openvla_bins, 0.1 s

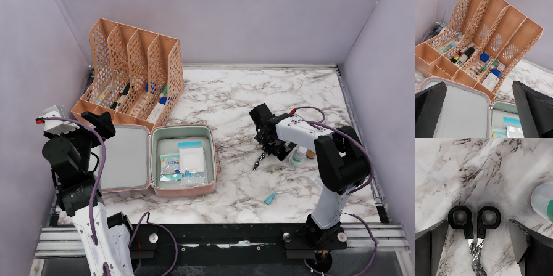R 251 33 1068, 41 11 90, 68 62 -39, 79. L -320 -50 785, -13 -83 54, 91 -32 -27, 89. Camera 968, 1 -50 -87

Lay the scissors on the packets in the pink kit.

128 129 130 128 128 128 228 128 128 128 128 128 128 255
